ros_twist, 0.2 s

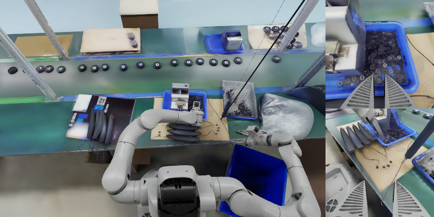R 364 -428 100, 40 49 -77, 77 -64 0, 69. L 564 -183 45, 49 -9 -86, -18 -98 0, 25. Camera -95 39 1341, 49 0 -87, -4 -100 -2

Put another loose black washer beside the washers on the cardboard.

right_twist: {linear: {x: 0.000, y: 0.000, z: 0.000}, angular: {x: 0.00, y: 0.00, z: 0.00}}
right_gripper: {position: 0.070}
left_twist: {linear: {x: 0.005, y: 0.001, z: -0.037}, angular: {x: 0.00, y: 0.00, z: 0.00}}
left_gripper: {position: 0.020}
